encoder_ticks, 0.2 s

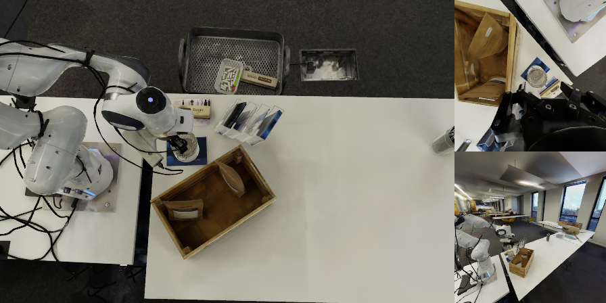R joints -16 -46 36 -167 32 125 -53, 292 85 226, 1 0 -100, -72 69 -1, 88. Camera 485 -289 1517, -1 26 -97, 100 4 0
1869,1527,2459,142,2407,3468,1444,88

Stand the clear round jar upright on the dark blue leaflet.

1861,1524,2452,164,2392,3440,1439,88
